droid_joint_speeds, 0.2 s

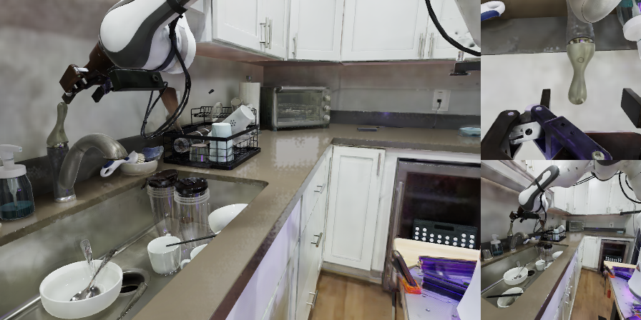R joints 5 29 -8 -94 9 174 -3, 854 -44 260, 76 -5 -65, 7 100 1, 74. Camera 233 519 302, 35 -90 -24, -93 -36 1

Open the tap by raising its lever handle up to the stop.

[0.00, 0.00, 0.00, 0.00, 0.00, 0.00, 0.00, 0.15]
